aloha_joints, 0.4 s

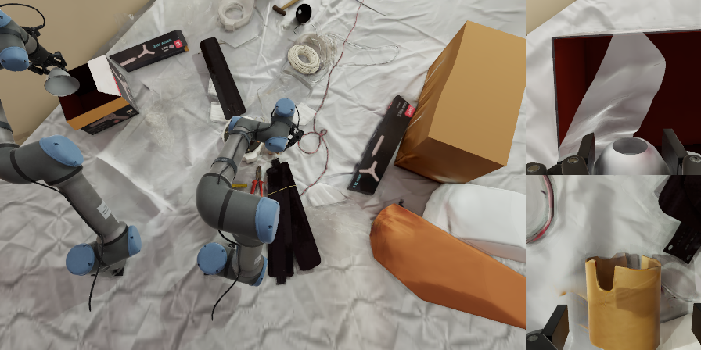R joints -105 -110 -100 -60 90 118, 530 -529 109, 0 0 -100, -72 69 0, 88. L joints -66 -132 -39 -94 90 -4, 781 440 297, 9 3 -100, 44 -90 1, 50. Camera -15 -449 1318, 30 0 -95, -1 -100 0
[-1.157, -2.301, -0.673, -1.644, 1.567, -0.063, 0.58, -1.837, -1.914, -1.745, -1.050, 1.572, 2.057, 1.00]

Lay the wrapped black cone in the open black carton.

[-1.160, -2.300, -0.716, -1.601, 1.567, -0.065, 0.36, -1.841, -1.955, -1.769, -0.989, 1.572, 2.044, 1.00]
